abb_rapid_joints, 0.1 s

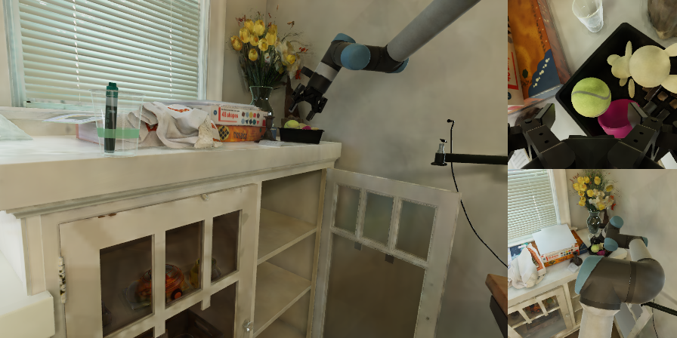R joints -235 -37 59 -128 -68 -15, 687 -574 491, 47 1 -88, -53 -80 -28, 85. Camera 389 492 466, 40 -90 -17, -91 -42 6
MoveAbsJ [-234.7,-37.1,58.7,-128.3,-67.5,-14.8], vmax, fine, tool0;
g_MoveTo 85.0;

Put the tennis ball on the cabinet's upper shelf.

MoveAbsJ [-233.6,-33.7,54.0,-125.0,-68.9,-13.3], vmax, fine, tool0;
